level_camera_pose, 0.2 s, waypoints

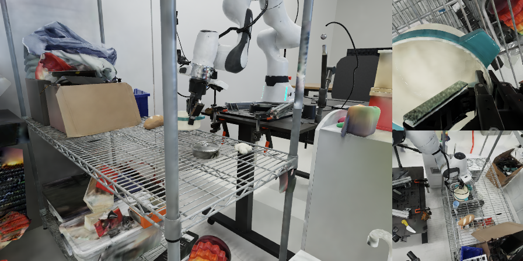R -22 218 966, -20 98 -8, 34 0 -94, 4. Camera 293, 0 25 97, 100 0 0
R494554492480598492534500406004

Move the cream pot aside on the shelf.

R495554492481598493535500406000
